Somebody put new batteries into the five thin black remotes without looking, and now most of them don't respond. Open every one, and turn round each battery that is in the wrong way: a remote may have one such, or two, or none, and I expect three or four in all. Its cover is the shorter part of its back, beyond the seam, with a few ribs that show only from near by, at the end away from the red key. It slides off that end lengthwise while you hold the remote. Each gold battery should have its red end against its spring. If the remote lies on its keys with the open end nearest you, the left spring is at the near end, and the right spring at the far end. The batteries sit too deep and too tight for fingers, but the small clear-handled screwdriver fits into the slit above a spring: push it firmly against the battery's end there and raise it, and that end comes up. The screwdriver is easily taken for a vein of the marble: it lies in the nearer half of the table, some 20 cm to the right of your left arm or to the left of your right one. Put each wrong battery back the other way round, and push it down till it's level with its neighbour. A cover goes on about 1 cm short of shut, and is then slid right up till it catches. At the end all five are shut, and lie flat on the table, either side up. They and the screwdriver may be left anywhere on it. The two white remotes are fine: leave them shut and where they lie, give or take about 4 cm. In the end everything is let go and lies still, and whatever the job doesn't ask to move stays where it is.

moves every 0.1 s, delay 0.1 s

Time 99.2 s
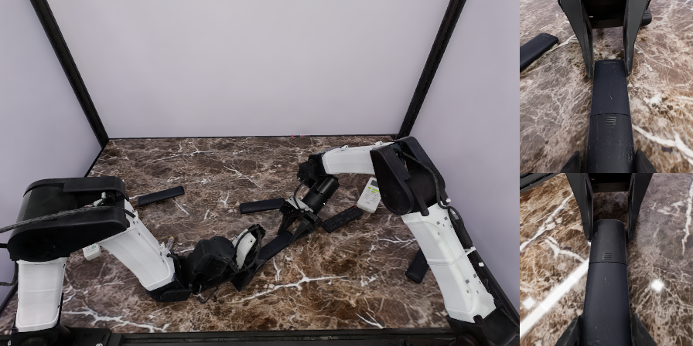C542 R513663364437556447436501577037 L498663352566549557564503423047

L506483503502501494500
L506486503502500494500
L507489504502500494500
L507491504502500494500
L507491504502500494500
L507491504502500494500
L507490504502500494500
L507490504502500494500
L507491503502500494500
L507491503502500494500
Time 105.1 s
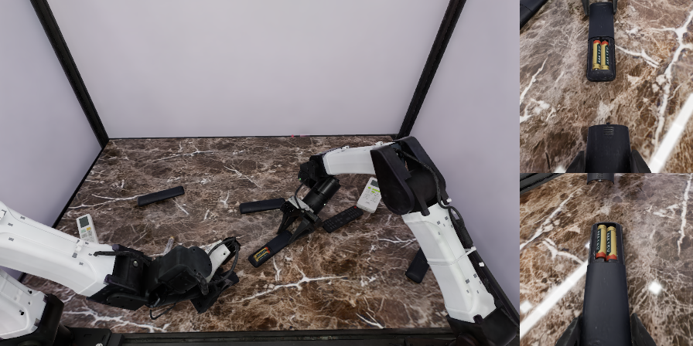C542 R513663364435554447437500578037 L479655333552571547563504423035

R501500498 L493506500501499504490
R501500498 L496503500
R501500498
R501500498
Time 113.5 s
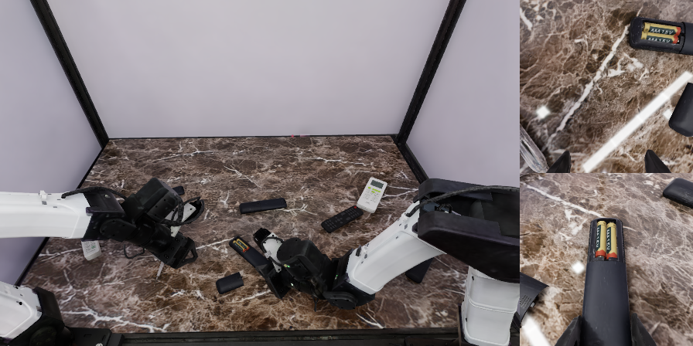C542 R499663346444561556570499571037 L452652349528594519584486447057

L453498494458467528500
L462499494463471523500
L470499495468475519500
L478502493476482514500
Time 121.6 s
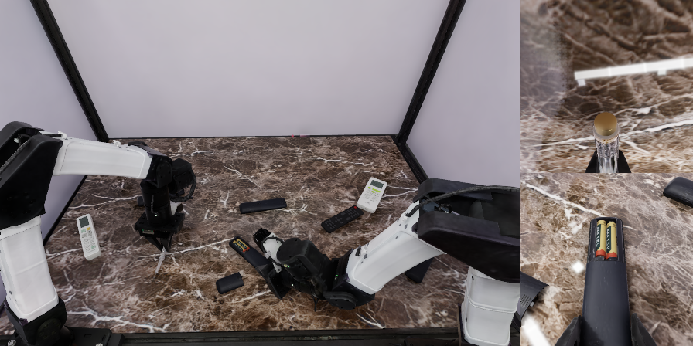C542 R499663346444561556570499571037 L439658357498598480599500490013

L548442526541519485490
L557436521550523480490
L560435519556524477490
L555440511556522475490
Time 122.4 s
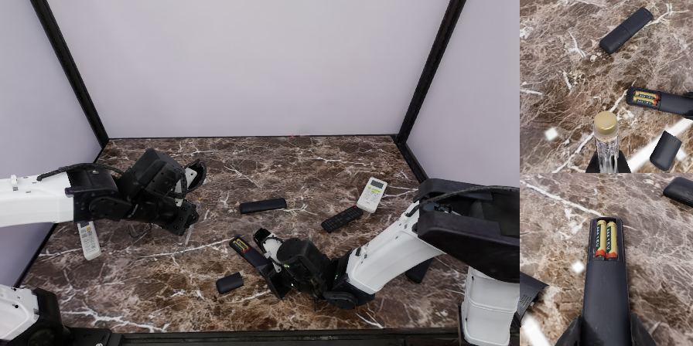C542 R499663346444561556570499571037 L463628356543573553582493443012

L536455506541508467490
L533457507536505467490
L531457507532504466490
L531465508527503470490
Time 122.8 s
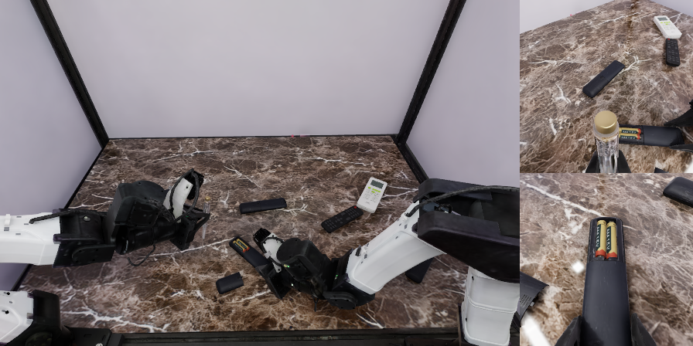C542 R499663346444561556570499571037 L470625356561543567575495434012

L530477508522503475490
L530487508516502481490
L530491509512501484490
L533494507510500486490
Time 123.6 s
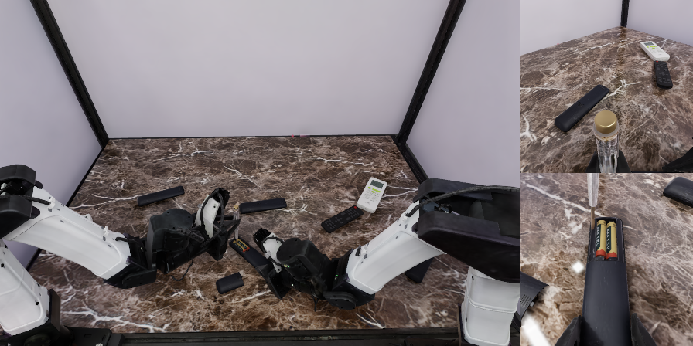C542 R499663346444561556570499571037 L486637360566529569573497431012

L510481498505500490490
L508478499505500490490
L508478499505500490490
L508479499504501490490
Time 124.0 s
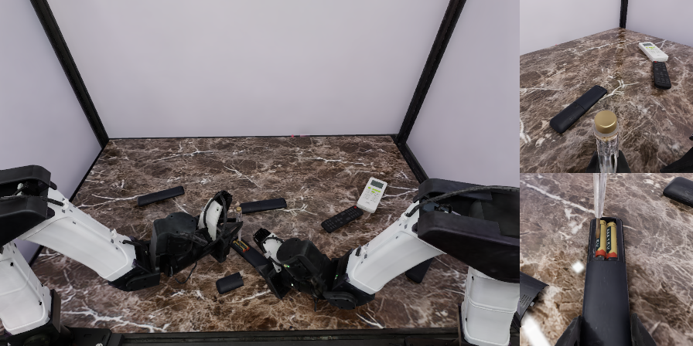C542 R499663346444561556570499571037 L487637360566528570573497432012

L508480498504501491490
L507482499504501492490
L505485499503501493490
L503489501502500495490
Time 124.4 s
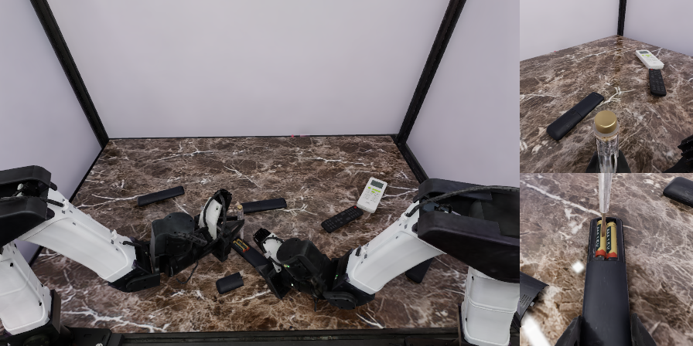C542 R499663346444561556570499571037 L488634359568522570572495431012

L502493501501500497490
L501497500
hold
L499502500
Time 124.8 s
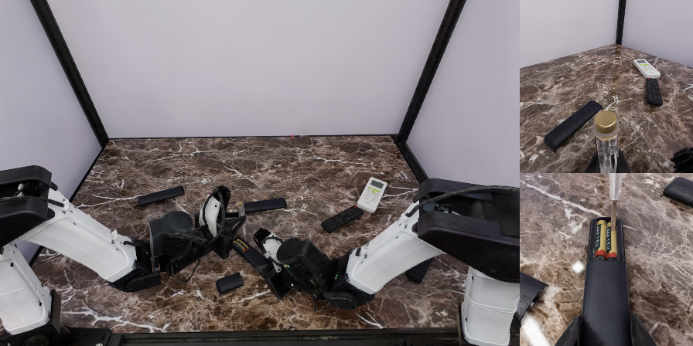C542 R499663346444561556570499571037 L489632360569519570572493431012

L499502500
L499502500
L499502500
L499502500
L499502500
L499502500
L499502500
L499502500
L499502500
L500502499
L500502499
L499502500
L499501500
L500500500
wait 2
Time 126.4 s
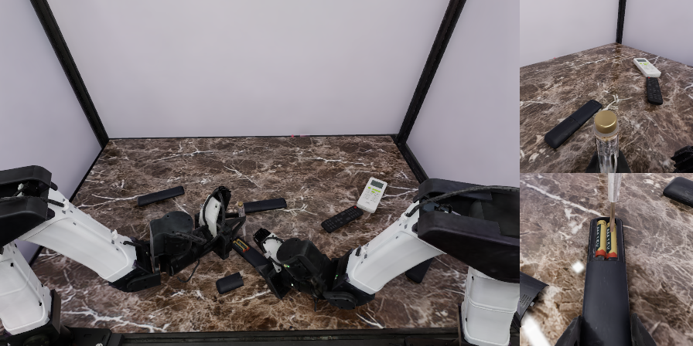C542 R499663346444561556570499571037 L489633360569520570572494431012

L500497500
L500496500
L500496500
L500496500
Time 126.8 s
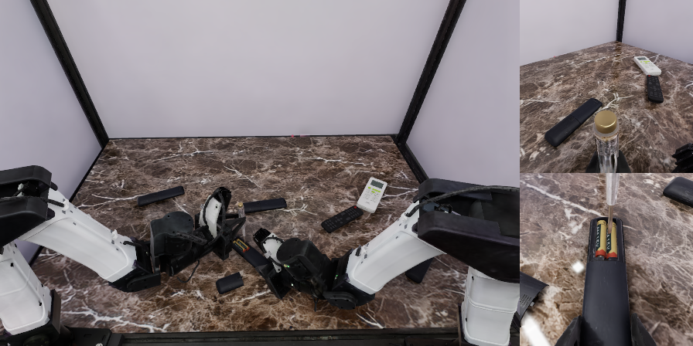C542 R499663346444561556570499571037 L489633360569521570572494431012

L501496500
L501496500
L501496500
L501496500
L501496500
L501497500
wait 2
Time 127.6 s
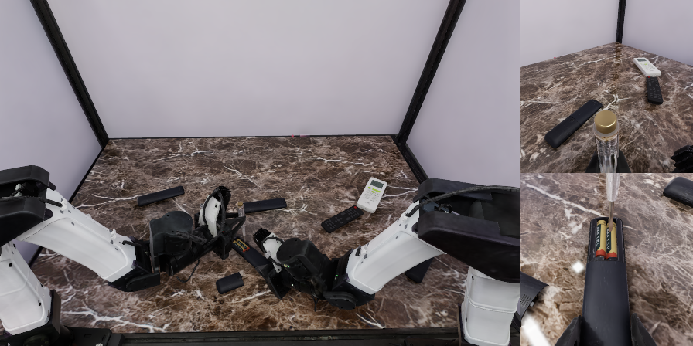C542 R499663346444561556570499571037 L489632360569520570572494431012

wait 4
L500502503
L500503505
L499504506
L500506507
L499508509
L499508510
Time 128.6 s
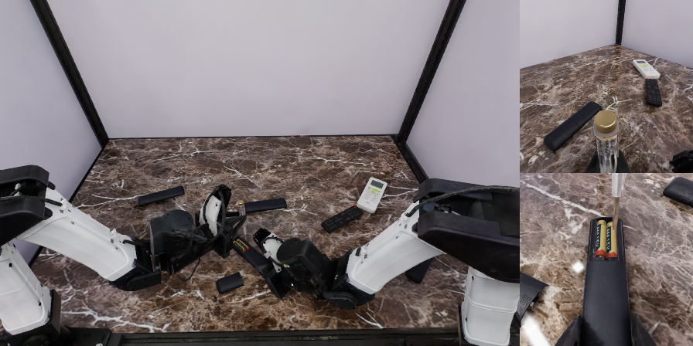C542 R499663346444561556570499571037 L489631360569520570572493431012

L499508508
L500507505
L501506504
L500505504
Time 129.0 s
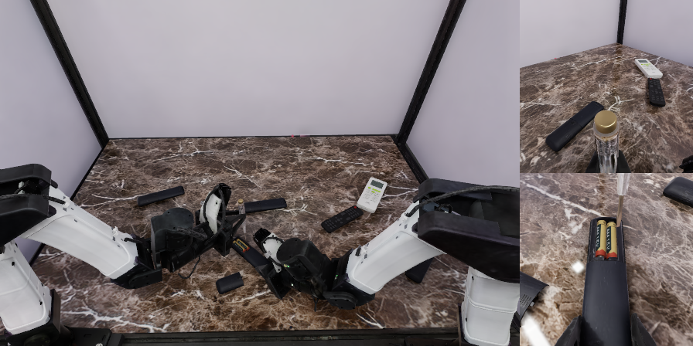C542 R499663346444561556570499571037 L489632362569520570572493431012

L500505503
L500502502
hold
hold
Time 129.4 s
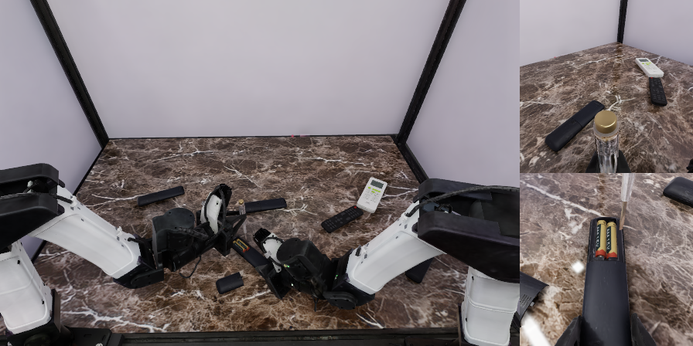C542 R499663346444561556570499571037 L489633362569520570572493431012

hold
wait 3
L497501499
L495501498
L495501498
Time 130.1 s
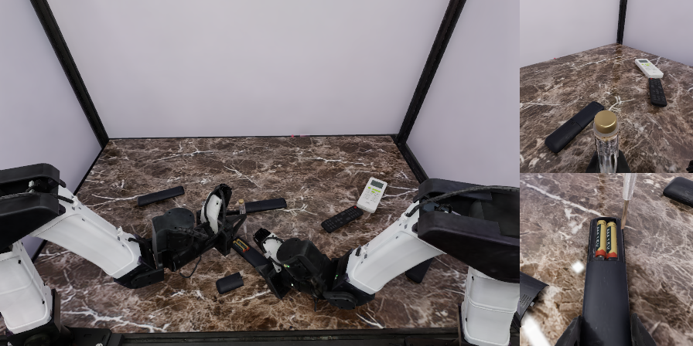C542 R499663346444561556570499571037 L489633363569520570572493431012

L495501498
L496501498
L496501498
L496501497
L496501497
L497499498
L499496499
L500496500
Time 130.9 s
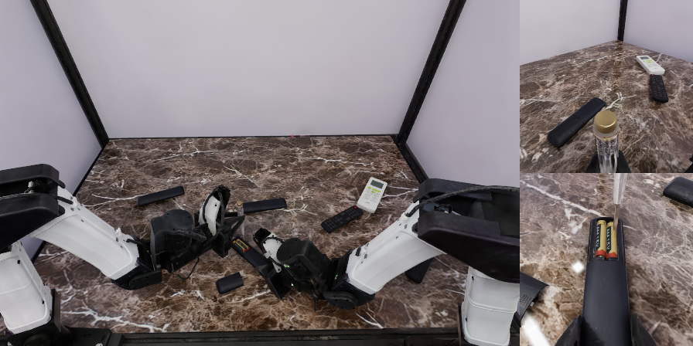C542 R499663346444561556570499571037 L488634362569520570572494431012

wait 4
L500504499
L499506499499500502490
L499508499
L499510499498500503490
L499511499498500504490
L498513499498500505490
L498514498497500505490
L498516498497500506490
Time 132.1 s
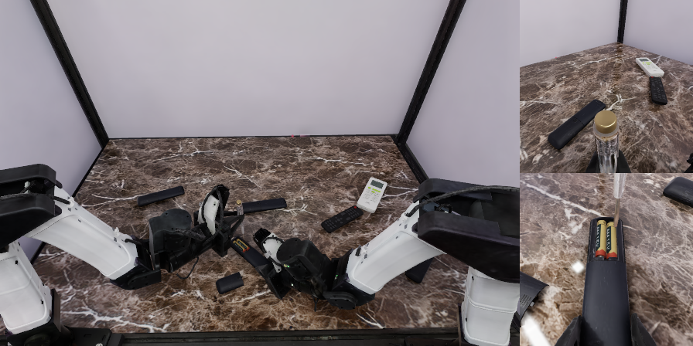C542 R499663346444561556570499571037 L488634362569520570572494431012

L497517498497500506490
L497517498497500506490
L497518498496500507490
L497519498496500507490
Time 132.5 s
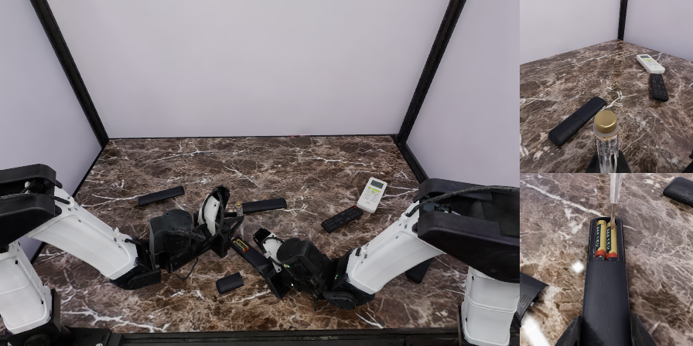C542 R499663346444561556570499571037 L487635362568522569572494431012

L498517498497500507490
L498513498497500505490
L499512499498500504490
L499511499498500504490
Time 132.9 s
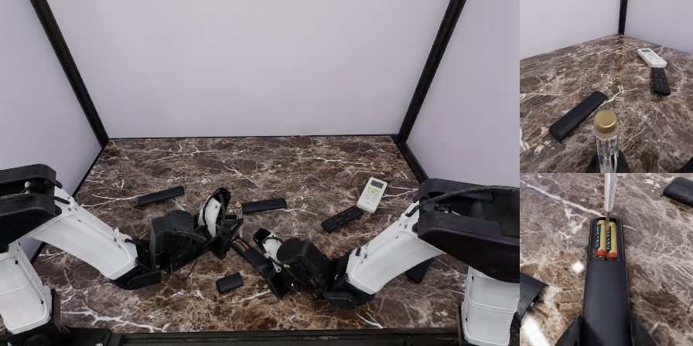C542 R499663346444561556570499571037 L487637362568525569572495431012

L499510499498500504490
L499509499498500503490
L500508499
L500500500500500500490
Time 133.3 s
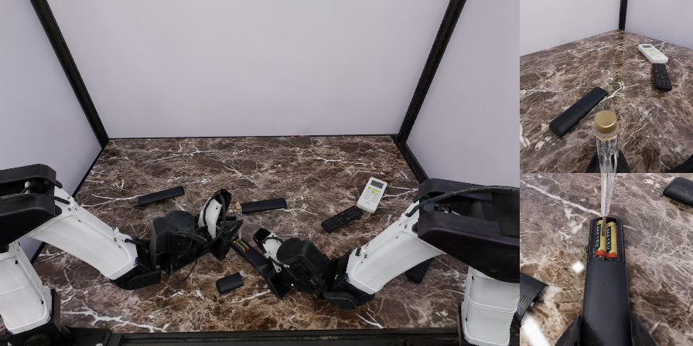C542 R499663346444561556570499571037 L487638361567527569572496431013

L500500500
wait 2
L501496500
L501493501
L501492504501500498490
L500491506502500496490
L500490509502500495490
L499492510503500494490
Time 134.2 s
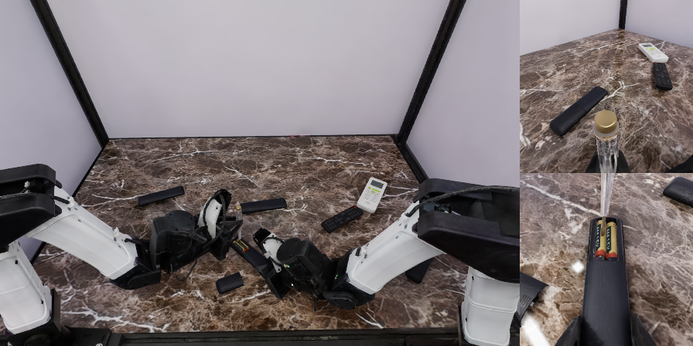C542 R499663346444561556570499571037 L486638362567527569572496431013

L500494510504500493490
L501495507504501494490
L501495503503501495490
L501493501502501496490
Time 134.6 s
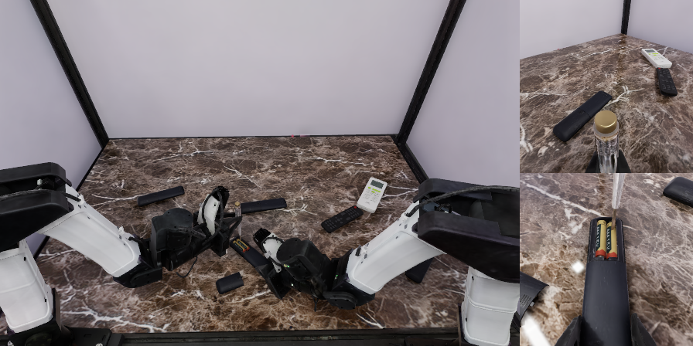C542 R499663346444561556570499571037 L486638365568524570573494431013

L501494501502501497490
L501494501502500497490
L501495501502500497490
L500496501
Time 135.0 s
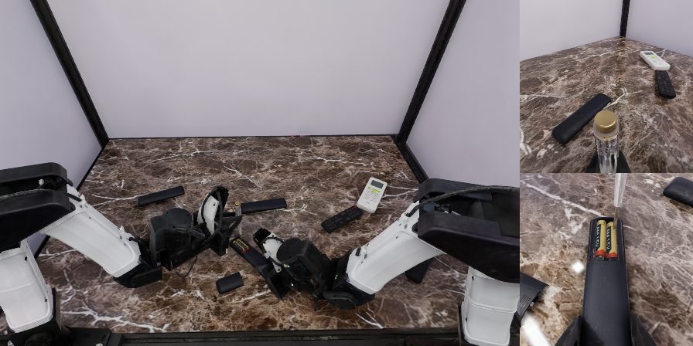C542 R499663346444561556570499571037 L486637365569522570572494431013

L500498501
hold
hold
hold
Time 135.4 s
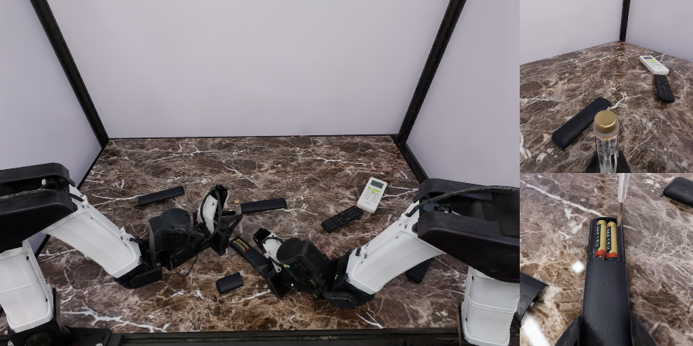C542 R499663346444561556570499571037 L486636365569520570572493431013

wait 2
L499503500499500501490
L499506499498500502490
L498508499498500503490
L498510498498500504490
L498512498497500505490
L497513498497500506490
L497515498496500506490
L497515497496500506490
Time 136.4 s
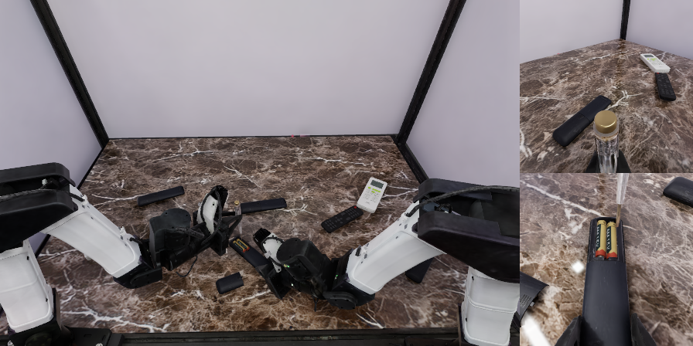C542 R499663346444561556570499571037 L486638365568522570572494431013

L497514498496500506490
L497514498496500506490
L497514497497500506490
L500500500500500500490
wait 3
L499503500500499501490
L497505501499499502490
L496507502499498503490
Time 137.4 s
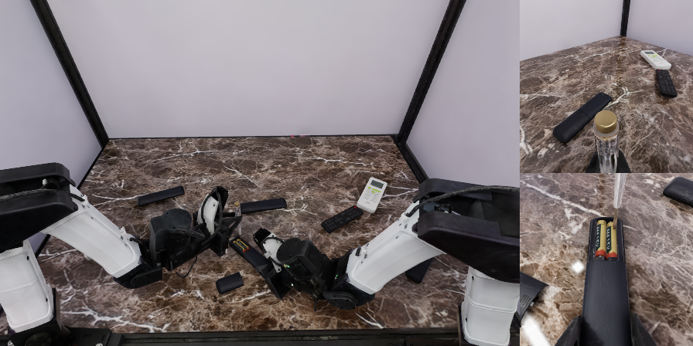C542 R499663346444561556570499571037 L486638365568522570572494431013

L494508502499497504490
L492509503499495504490
L491509504499495504490
L490509505499494504490
L490509505499493504490
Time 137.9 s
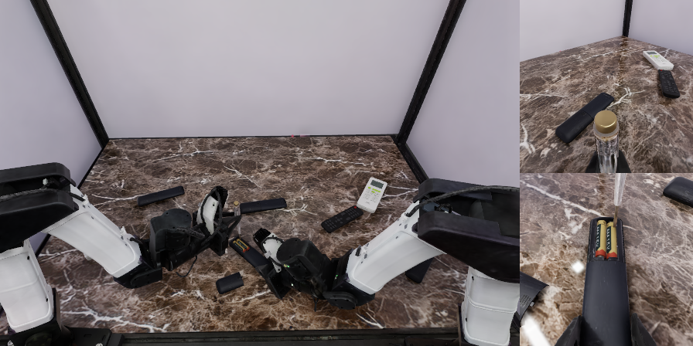C542 R499663346444561556570499571037 L485638365567522571573495432013

L490510505499493504490
L491511504499494504490
L492510503499496504490
L493510501499497504490
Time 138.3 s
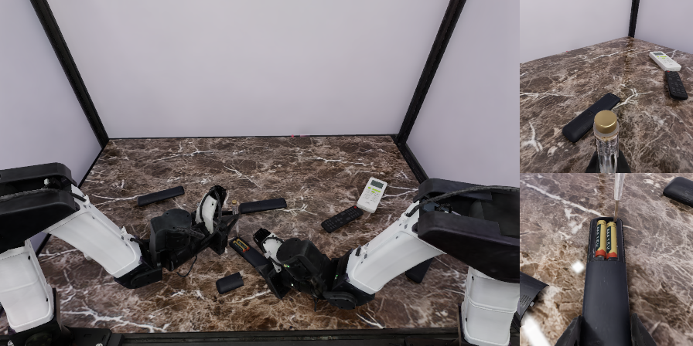C542 R499663346444561556570499571037 L484639367564523574576496435013

L495508501499497503490
L495507501499497503490
L495507501499497503490
L495507501499497503490
L495507501499497503490
L495507501499497503490
L495507501499498503490
L495507501499498503490
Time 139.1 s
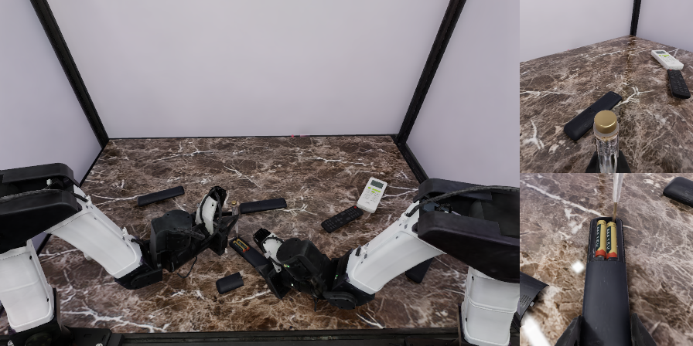C542 R499663346444561556570499571037 L484639367563523574576496436013

L495507501499498503490
L496507501499498503490
L496506501499499503490
L496506500499499503490
